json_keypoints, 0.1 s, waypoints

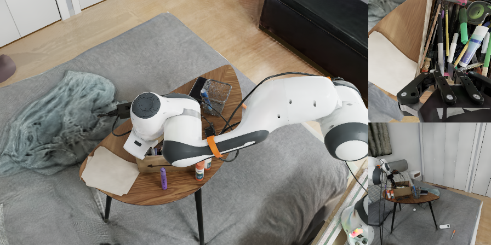R 669 352 81, 21 -18 -96, -57 -82 3, 25. Camera 176 764 1054, 40 -46 -79, -75 -66 0
{"arm": {"points": [644.5, 373.4, 196.5, 682.2, 370.7, 80.4, 656.3, 333.7, 81.6]}}

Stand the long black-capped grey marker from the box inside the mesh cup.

{"arm": {"points": [647.6, 372.7, 191.8, 687.7, 372.8, 76.4, 661.2, 335.3, 76.3]}}
